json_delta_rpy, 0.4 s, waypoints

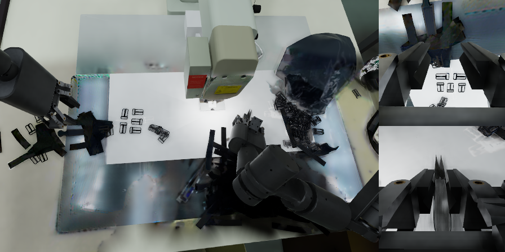R 499 -213 19, 61 -37 -71, -52 -85 0, 14. L 516 297 108, -1 -8 -100, 99 -11 0, 34. Camera 308 54 640, 28 -11 -95, -8 -99 9

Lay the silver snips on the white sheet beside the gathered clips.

{"right": {"position": {"x": -0.1, "y": -0.2, "z": 4.4}, "grip": 0.11}, "left": {"position": {"x": 0.0, "y": 0.0, "z": -0.1}, "grip": 0.47}}
